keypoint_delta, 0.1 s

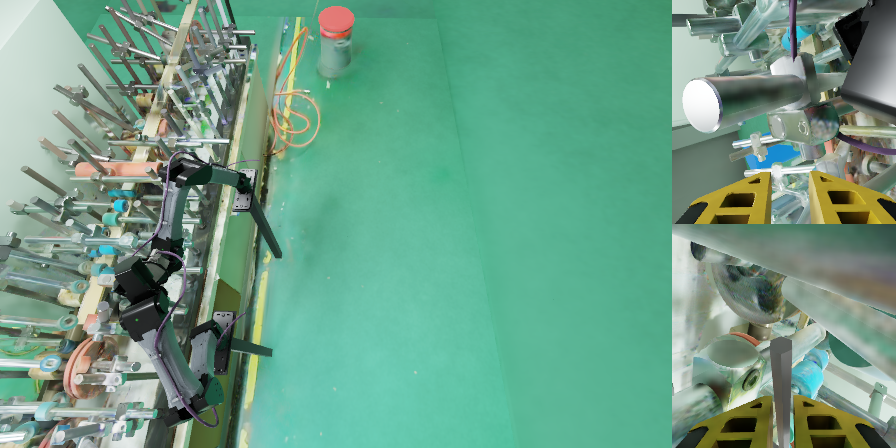R -681 1059 311, -85 53 0, -51 -82 -27, 6. L -569 835 221, -76 54 36, 49 84 -23, 15. Camera 2034, 0 91 42, 100 0 0

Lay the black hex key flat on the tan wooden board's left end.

R502498513500497478507506480 L500500500498496501502504499
